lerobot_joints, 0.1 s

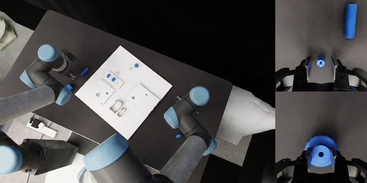R joints -208 -69 114 -134 -90 -11, 532 -386 50, 0 0 -100, -30 -95 0, 30. L joints -195 -74 128 -143 -90 2, 469 259 25, 0 -1 -100, -29 -96 0, 33. Camera 269 -231 1130, 22 9 -97, 39 -92 0
{"right_j1.pos": -208.4, "right_j2.pos": -68.8, "right_j3.pos": 113.5, "right_j4.pos": -134.5, "right_j5.pos": -90.0, "right_j6.pos": -11.2, "right_grip.pos": 36, "left_j1.pos": -195.4, "left_j2.pos": -74.4, "left_j3.pos": 127.6, "left_j4.pos": -143.4, "left_j5.pos": -90.3, "left_j6.pos": 1.6, "left_grip.pos": 39}

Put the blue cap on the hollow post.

{"right_j1.pos": -196.0, "right_j2.pos": -64.9, "right_j3.pos": 105.7, "right_j4.pos": -130.6, "right_j5.pos": -90.0, "right_j6.pos": 1.2, "right_grip.pos": 0, "left_j1.pos": -195.4, "left_j2.pos": -74.5, "left_j3.pos": 127.6, "left_j4.pos": -143.3, "left_j5.pos": -90.3, "left_j6.pos": 1.6, "left_grip.pos": 39}
